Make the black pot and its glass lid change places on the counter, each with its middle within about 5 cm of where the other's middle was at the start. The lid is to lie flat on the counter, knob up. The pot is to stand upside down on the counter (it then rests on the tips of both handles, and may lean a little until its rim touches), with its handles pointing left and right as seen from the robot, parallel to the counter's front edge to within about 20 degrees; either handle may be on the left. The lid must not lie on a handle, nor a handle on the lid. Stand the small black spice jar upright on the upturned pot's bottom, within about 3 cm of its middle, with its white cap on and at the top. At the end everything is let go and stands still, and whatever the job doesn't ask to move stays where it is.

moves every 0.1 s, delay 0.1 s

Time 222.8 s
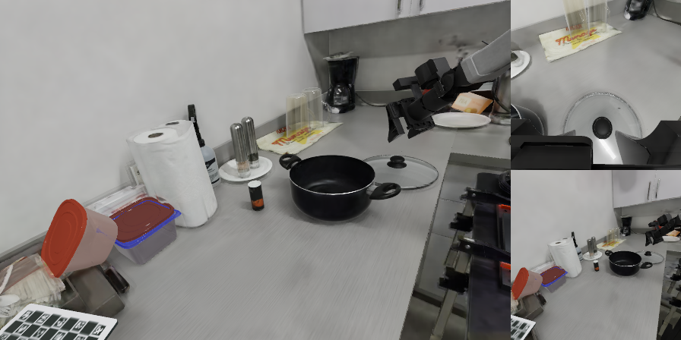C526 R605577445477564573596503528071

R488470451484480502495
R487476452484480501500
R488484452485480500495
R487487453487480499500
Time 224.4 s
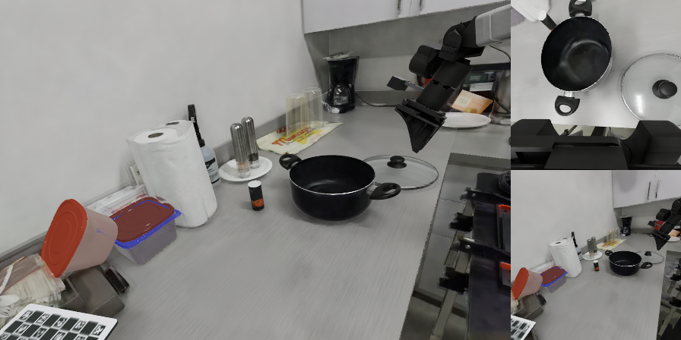C526 R593570401456589512563522574049

R497501492502495498500
R498501494503495498500
R498501494503496498500
R499500496503496498500
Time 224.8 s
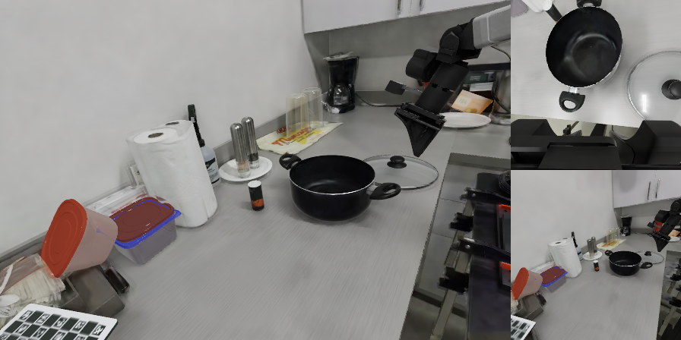C526 R592572397456590507560523577050

R500499499504497498500
R501498502505498498500
R501498504505499499500
R501498504505500499500
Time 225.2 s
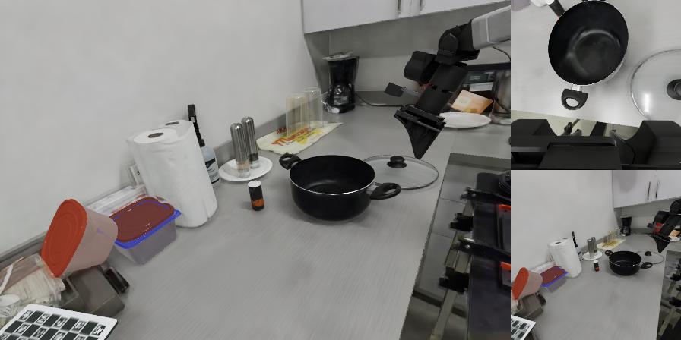C526 R591572395457590505558523578050

R501498504505500499500
R501498504505500499500
R500499505504500500500
R499500505
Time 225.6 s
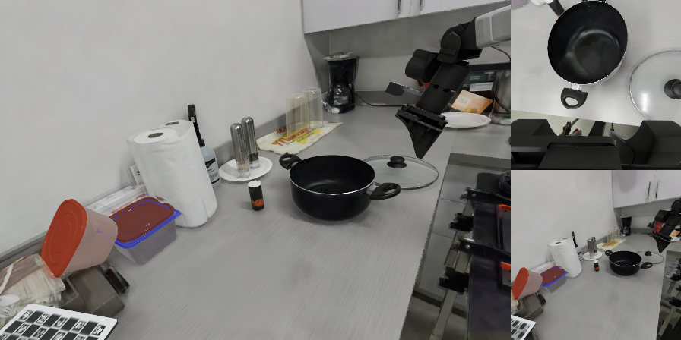C526 R592571395458590507558521579050

R499500504
R499500503
hold
hold
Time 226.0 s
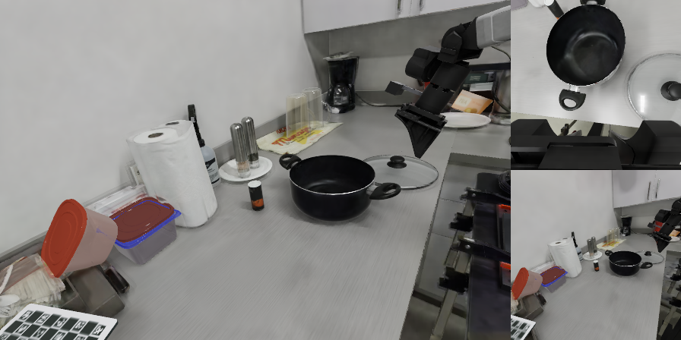C526 R592571396458590509558519579050

hold
hold
R496506500499499500489
R493512500499499500489
R490517500499499500486
